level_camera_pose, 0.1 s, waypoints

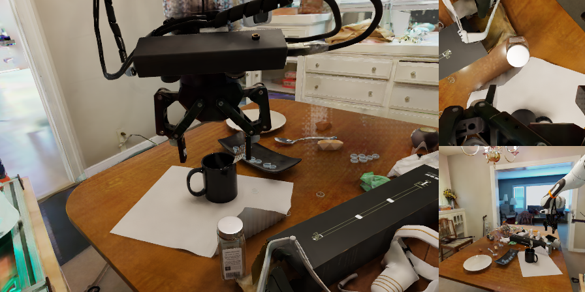R -17 199 346, 0 100 0, -100 0 2, 87. Camera 420, -3 46 89, 100 6 0
R496550336500600500400500502087

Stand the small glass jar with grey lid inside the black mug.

R499558334500600500400500493087
